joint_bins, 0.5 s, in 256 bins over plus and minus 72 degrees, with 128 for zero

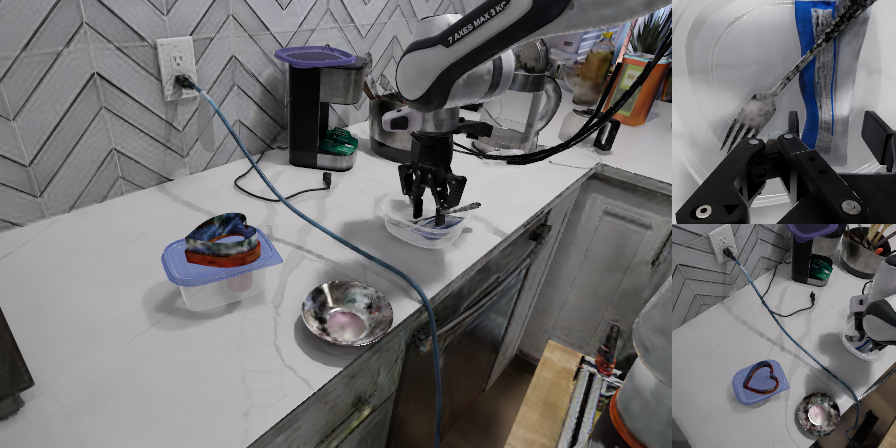R joints -23 -6 -1 -134 1 119 -100, 412 -180 48, -16 5 -99, -96 24 17, 51. Camera 143 513 470, 48 -70 -53, -80 -60 5

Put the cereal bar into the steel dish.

128 130 128 126 128 132 128 146
